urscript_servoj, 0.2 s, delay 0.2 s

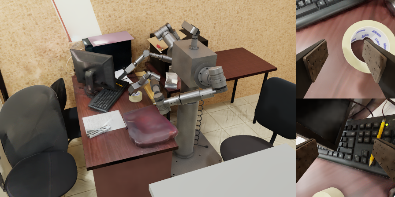R joints 62 -121 -61 -132 35 58 6, 365 -450 133, 77 -1 -64, -36 -83 -43, 78. L joints 10 112 -14 -73 -42 54 -50, 322 -257 88, 25 -53 -81, -91 -42 0, 50. Camera 815 1476 1264, -28 -78 -56, -94 34 0
servoj([1.0819, -2.1044, -1.0640, -2.3083, 0.6069, 1.0131, 0.0964]) # right
rq_move(0) # right
servoj([0.1732, 1.9513, -0.2404, -1.2827, -0.7369, 0.9477, -0.8779]) # left
rq_move(93) # left

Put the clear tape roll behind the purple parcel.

servoj([0.1629, 1.9660, -0.2405, -1.2558, -0.7651, 0.9507, -0.8604]) # left
rq_move(91) # left
